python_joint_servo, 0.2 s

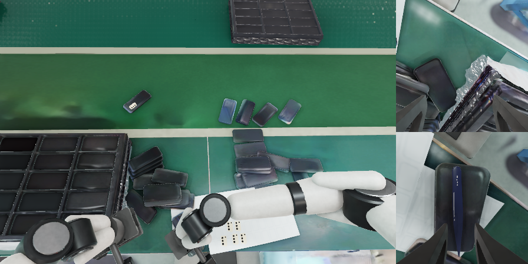R joints -50 5 -90 -101 -51 -30 -76, 197 145 56, 0 1 -100, -57 82 1, 26. L joints -83 95 -105 -119 -44 -33 -43, 208 309 139, 0 0 -100, -47 88 0, 64. Camera 187 128 754, 45 -3 -89, -4 -100 2
right.servo_j([-0.881, 0.084, -1.570, -1.766, -0.894, -0.517, -1.334])
right.gripper.move(0.026)
left.servo_j([-1.451, 1.652, -1.840, -2.077, -0.775, -0.579, -0.745])
left.gripper.move(0.064)

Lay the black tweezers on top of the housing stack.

right.servo_j([-0.920, 0.112, -1.549, -1.813, -0.852, -0.514, -1.362])
